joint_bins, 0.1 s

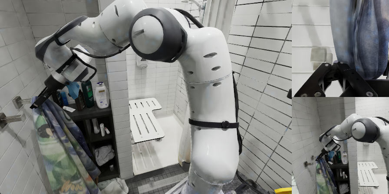R joints 25 18 3 -104 63 143 -91, 627 420 314, 22 72 -66, -95 31 1, 50. Camera -130 345 654, 71 -52 -47, -59 -81 0

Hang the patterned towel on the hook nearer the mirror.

130 124 130 122 131 132 128 30
